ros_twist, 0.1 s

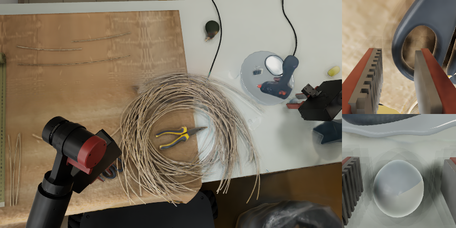R 494 -498 18, 30 20 -93, 58 -82 0, 43. L 341 133 25, -23 -18 -96, 60 -80 0, 17. Camera 292 71 792, 25 -18 -95, -14 -98 15

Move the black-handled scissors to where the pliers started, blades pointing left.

right_twist: {linear: {x: 0.000, y: 0.000, z: 0.000}, angular: {x: 0.00, y: 0.00, z: 0.00}}
right_gripper: {position: 0.043}
left_twist: {linear: {x: 0.002, y: -0.003, z: -0.010}, angular: {x: 0.00, y: 0.00, z: 0.00}}
left_gripper: {position: 0.018}
